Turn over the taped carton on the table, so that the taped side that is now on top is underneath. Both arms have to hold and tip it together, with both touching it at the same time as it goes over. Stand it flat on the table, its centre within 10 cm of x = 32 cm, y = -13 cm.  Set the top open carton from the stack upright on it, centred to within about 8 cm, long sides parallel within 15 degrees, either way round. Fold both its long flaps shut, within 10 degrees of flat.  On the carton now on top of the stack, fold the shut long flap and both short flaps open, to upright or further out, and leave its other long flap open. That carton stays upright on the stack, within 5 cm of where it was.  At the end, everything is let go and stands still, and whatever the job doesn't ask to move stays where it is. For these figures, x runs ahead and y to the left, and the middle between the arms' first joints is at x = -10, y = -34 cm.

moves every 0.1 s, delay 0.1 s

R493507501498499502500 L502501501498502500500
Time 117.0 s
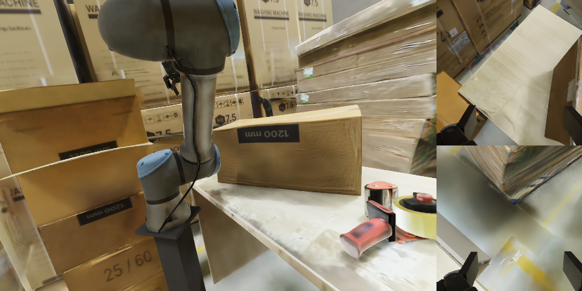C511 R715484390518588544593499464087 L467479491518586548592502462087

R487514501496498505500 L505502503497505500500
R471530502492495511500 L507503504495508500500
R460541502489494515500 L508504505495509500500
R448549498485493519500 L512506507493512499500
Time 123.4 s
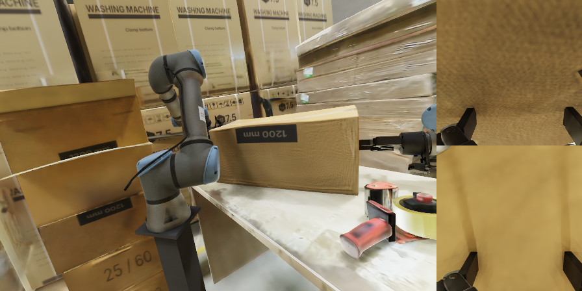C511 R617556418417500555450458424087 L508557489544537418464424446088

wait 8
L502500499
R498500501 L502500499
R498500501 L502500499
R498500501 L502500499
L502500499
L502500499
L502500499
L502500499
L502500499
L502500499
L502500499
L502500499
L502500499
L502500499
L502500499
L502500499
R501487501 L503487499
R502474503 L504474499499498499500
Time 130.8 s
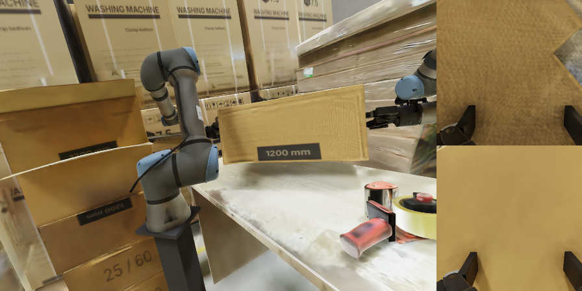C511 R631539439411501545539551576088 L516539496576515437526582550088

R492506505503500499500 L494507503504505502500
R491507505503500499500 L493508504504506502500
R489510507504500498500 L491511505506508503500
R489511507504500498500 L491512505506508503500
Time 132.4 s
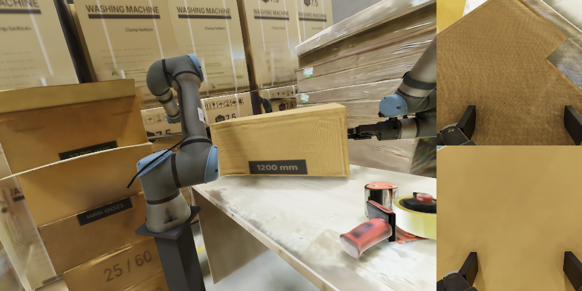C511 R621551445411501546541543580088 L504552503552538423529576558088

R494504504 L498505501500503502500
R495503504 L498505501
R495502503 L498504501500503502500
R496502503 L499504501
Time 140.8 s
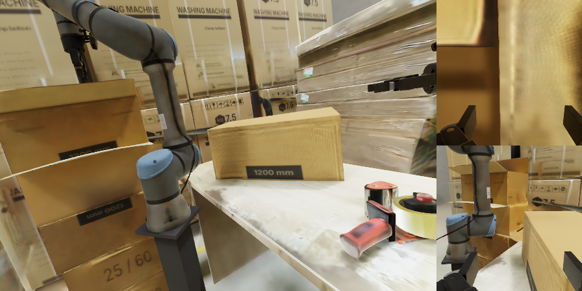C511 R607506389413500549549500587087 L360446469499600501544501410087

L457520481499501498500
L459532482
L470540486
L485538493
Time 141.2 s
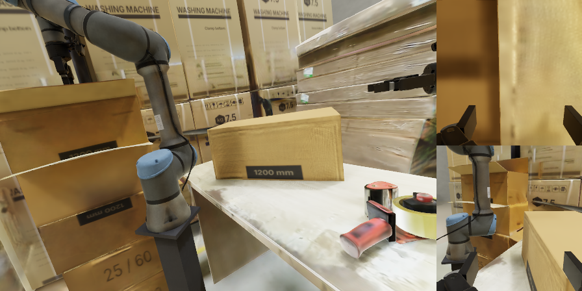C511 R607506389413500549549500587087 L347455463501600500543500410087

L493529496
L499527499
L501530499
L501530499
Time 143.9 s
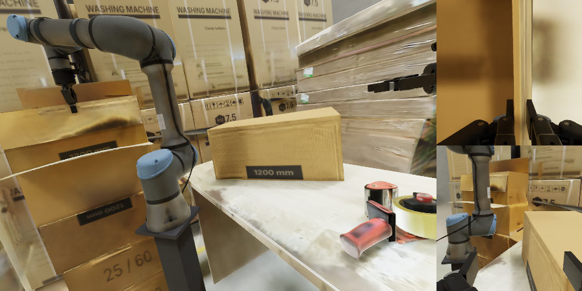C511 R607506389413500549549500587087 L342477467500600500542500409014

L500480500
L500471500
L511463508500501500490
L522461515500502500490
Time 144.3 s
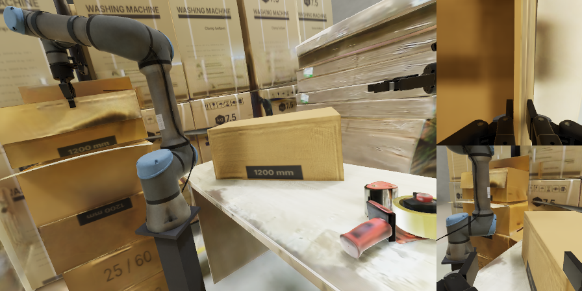C511 R607506389413500549549500587087 L343468467500600500541500409014

L541471529500505500490
L551483536501506500490
L561492541500507500490
L562491539500507500490
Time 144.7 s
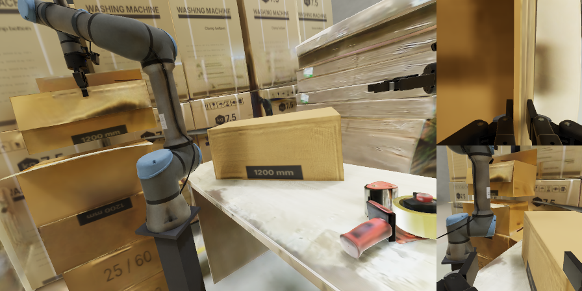C511 R607506389413500549549500587087 L360460480500600500535500406014

L565494534500508500490
L567496529501508500490
L569498525501507501490
L569498525500507501490
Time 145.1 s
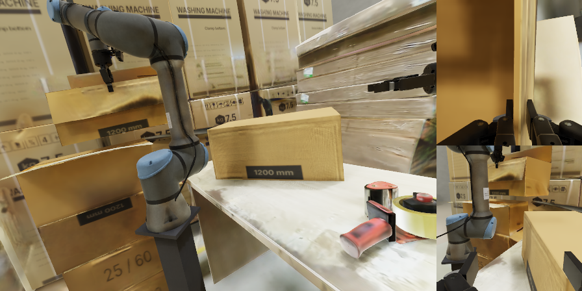C511 R607506389413500549549500587087 L381459490501600500527500404014

L570499520500508501490
L572499515500508500490
L573499510500508500490
L573499509500508500490
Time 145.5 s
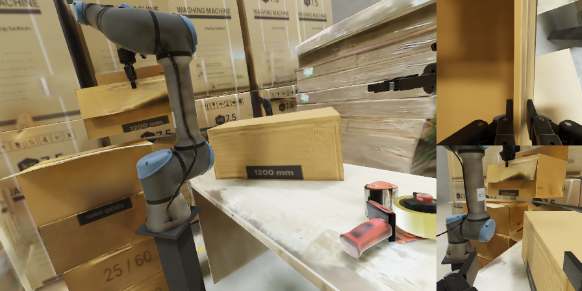C511 R607506389413500549549500587087 L407459497500600500517500401014

L573499505500508500490
L573499501501508500490
L573499497501508500490
L573499495501509500490
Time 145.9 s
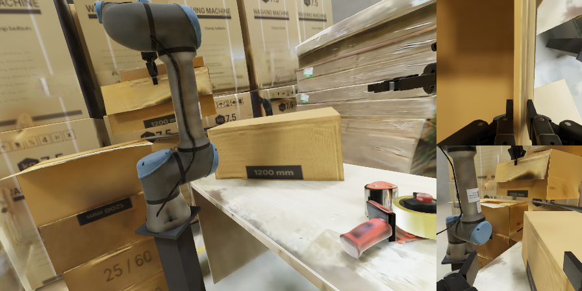C511 R607506389413500549549500587087 L434459499500600500507500400014

L572499491500509500490
L572499488500509500490
L571500484500508500490
L571499482500508500490
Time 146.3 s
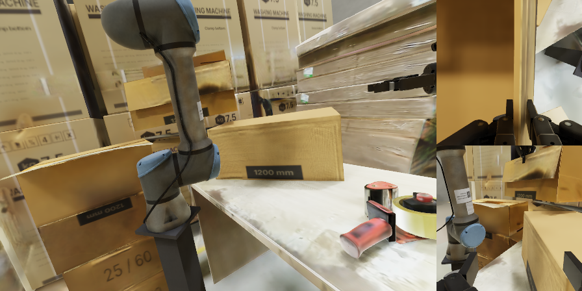C511 R607506389413500549549500587087 L461459496500600499495499400014

L569499478500509500490
L569499475501509500490
L567499471501509500490
L567499470501508500490
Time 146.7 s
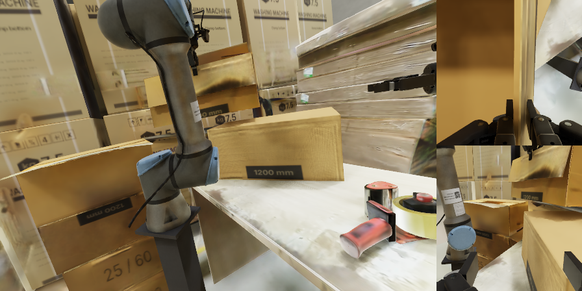C511 R607506389413500549549500587087 L489459486500600500483500401014

L563499465500509500490
L562499463500508500490
L559499459500509500490
L559499457501508500490
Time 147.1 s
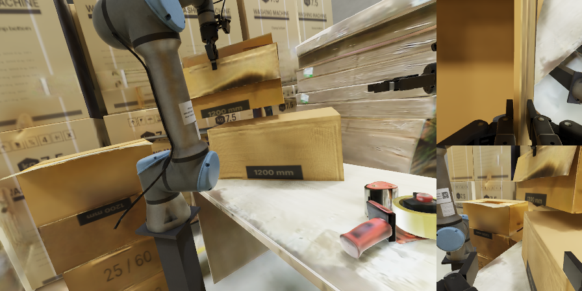C511 R607506389413500549549500587087 L510459474500600499473499404014

L553501456501508500490
L547502457501507500490
L540504457500507500490
L537505457500506500490
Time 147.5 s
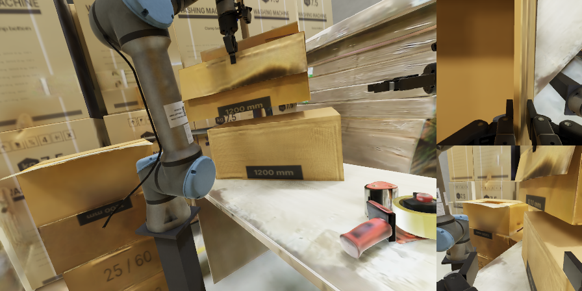C511 R607506389413500549549500587087 L528459458500600500464500407014

L536507458500506500490
L535510458500506500490
L523519472501504500490
L511526486
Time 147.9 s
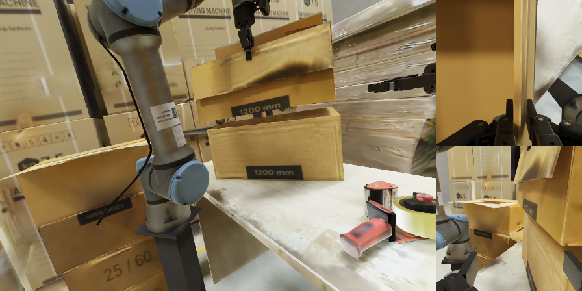C511 R607506389413500549549500587087 L543463441500600499456499410014

L501524498
L501515499
L500510500
L500509500
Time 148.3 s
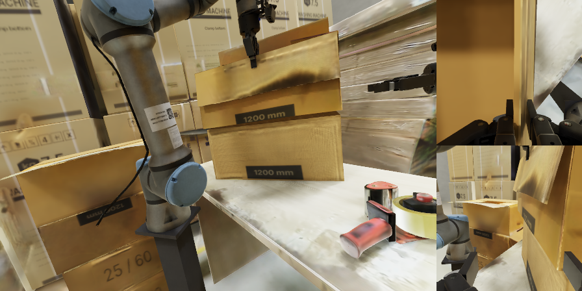C511 R607506389413500549549500587087 L543471441500600500456500410014

L499506500
L500504500
hold
hold
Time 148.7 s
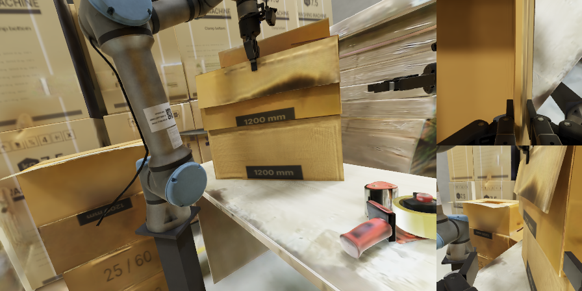C511 R607506389413500549549500587087 L543473441500600500456500410014

hold
hold
R495500503 L499500500500500500526
R489500506 L499500500500500500526
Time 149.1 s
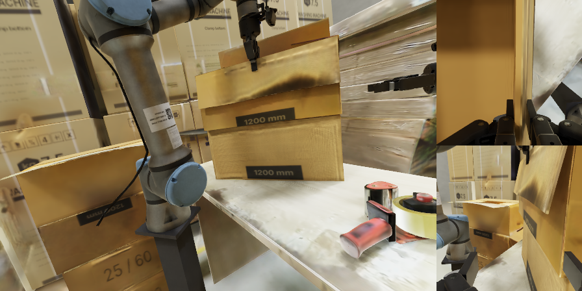C511 R607507389413500549549500587087 L543473441500600500456500410014

R476500513 L500495500500501500526
R466500518500501500500 L500490500500500500516
R459500523 L500475500
R458500523 L499464500
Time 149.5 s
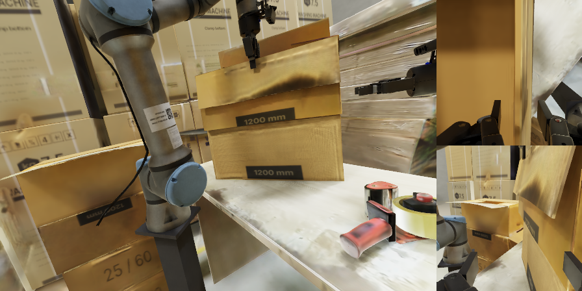C511 R596507395413500550550500587087 L543469441500600500456500410040

R470497523 L489453510499496500500
R482494521 L477451519499491499500
R495486513 L458467534499483498500
R498482505 L447486542500478498500
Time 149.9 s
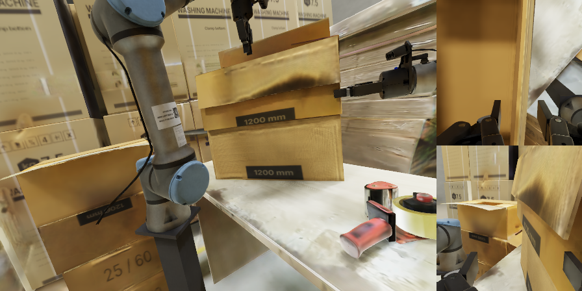C511 R588505402413501550550500587087 L538454445501600500463500407040

R500477499 L438499549499475498500
R499476500 L439498549500475497500
R497476495 L439498549499476497500
R494479491 L439499548500476497500
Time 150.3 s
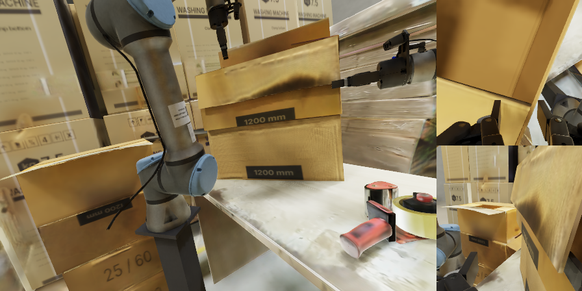C511 R588497403413501550550500587087 L513452465504600501497501400040

R489481481 L437499547500475497500
R485483477 L436499545500474497500
R482476467500496501500 L433500538501473496500
R482470462500493501500 L430501532503472495500
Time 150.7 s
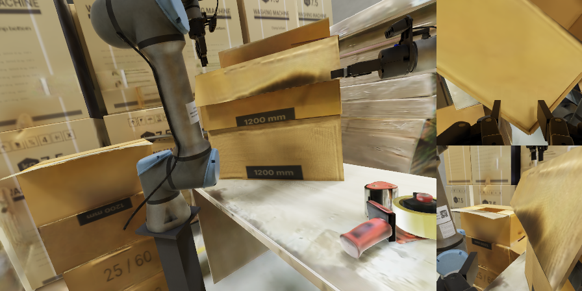C511 R583491395413501549549500587087 L490452482508600503529500404040

R485456461500490501500 L427502528505471494500
R488448465501489500500 L427501528505471494500
R492439475501491500500 L427501529504471494500
R493437481500495500500 L427501528504471494500
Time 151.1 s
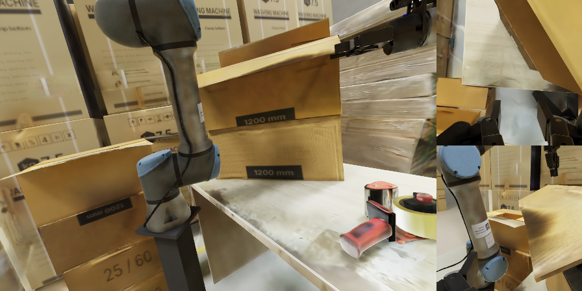C511 R579476383408500539539500592087 L466452491512599511558502419040

R499435495 L426502528504471494500
R503435505 L426503527504471494500
R510440521 L425507521506472494500
R513445528 L424511514508472495500
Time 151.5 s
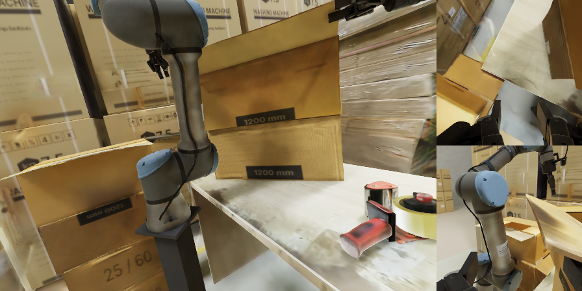C511 R579449383407500536536500593087 L436453503513596523586500449040

R519455540498501500500 L423514508510472496500
R522462546497502500500 L423513507510471497500
R525475555492505499500 L423516502509473497500
R525484557489507499500 L424518498509475498500
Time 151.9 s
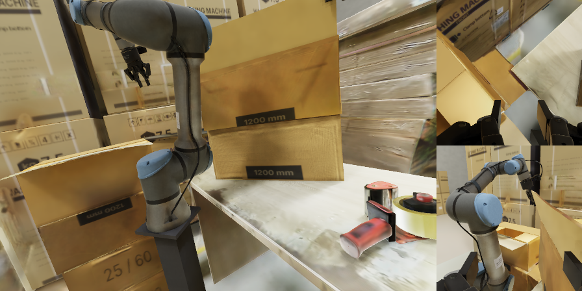C511 R586436397408502538538503592087 L411458505507593537598501479040

R525500559485510499500 L425521491508477499500
R525509559484511500500 L426523487508478500500
R521521550485511500500 L428525483507479500500
R517525542487509500500 L428526482507480501500
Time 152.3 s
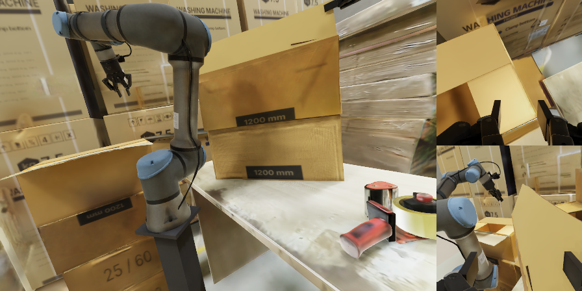C511 R595436418413510548549518585087 L383465502496588547600501508040

R512530530491507500500 L433531476506483501500
R510530525493505500500 L438537471505486501500
R507531517496504500500 L442542467505488501500
R506531515496503500500 L442541467504489501500
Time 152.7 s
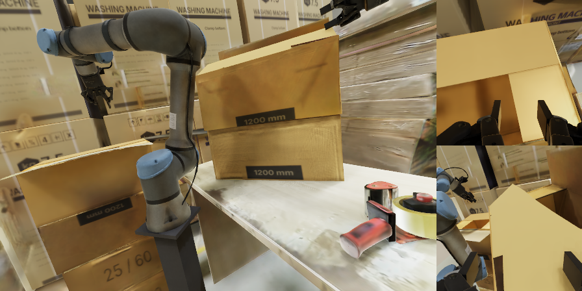C511 R599446429417516554556528578087 L359477493484584551596500529040

R505525508 L447538469504490501500
R505516505 L453534472503491501500
R521493505501506504500 L468524480503494501500
R537473508503512508500 L478517487502496500500
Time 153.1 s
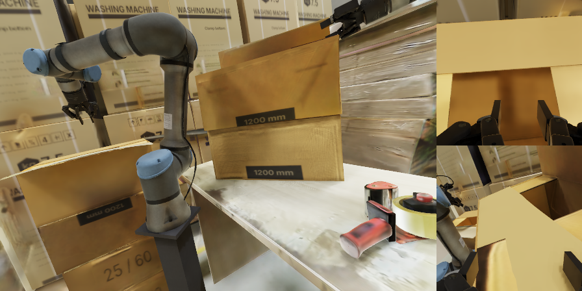C511 R602454433419517556558530575087 L340491482476581553591500541040

R559463514505522513500 L491507495
R568466519506526515500 L496504498
R567478536504519511500
R558486551502508505500
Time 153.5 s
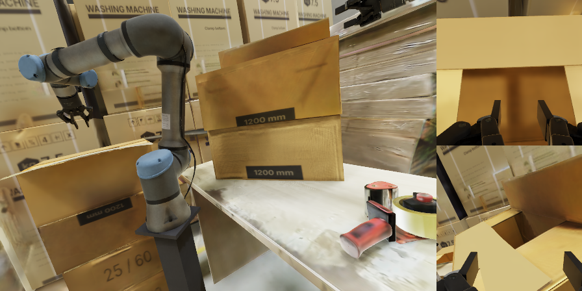C511 R625442440437500577572537559087 L336493480475581553590500543040

R552493563
R551493563
R551494564
R550494564
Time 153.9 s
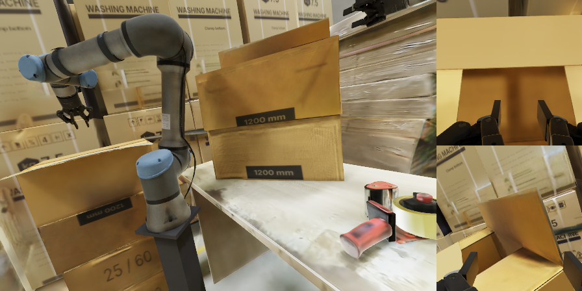C511 R642440460437500578572537558087 L336494480475581553590500543040

R545495558
R541496552
R528497536
R519498525
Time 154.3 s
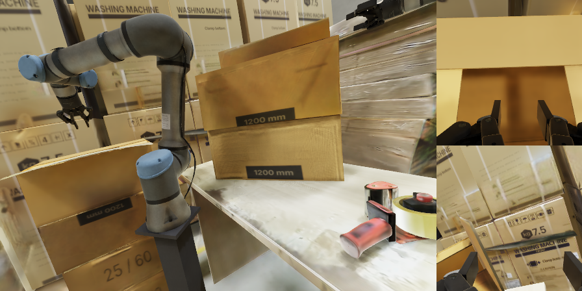C511 R660438483437500578572537558087 L336494480475581553590500543040

R507500510
R503500504
hold
hold
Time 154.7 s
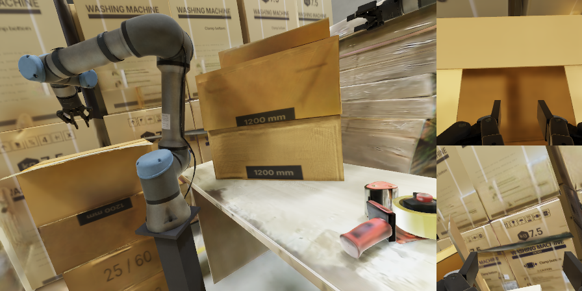C511 R662438485437500578572537558087 L336494480475581553590500543040

hold
R496499501500500500460 L498508504500500500460
R492499503500500500460 L496517508501500501460
R483499508500500500460 L491539517502499502461
R477499512500500500460 L488554524504499502477
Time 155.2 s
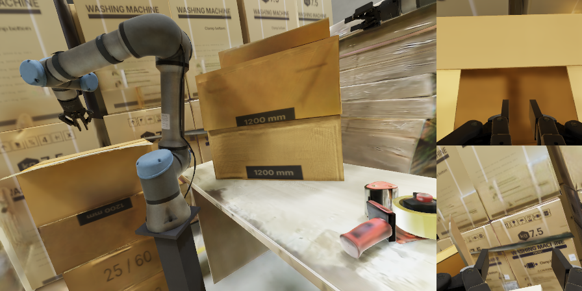C511 R659437486437500578572537558051 L335500482474580554590500543006

R471500515500500500460 L486567530504499502493
R470500516500500500460 L485568531505499502500
R469501516500500500473 L484559534503499502500
R469501516500500500489 L483548535
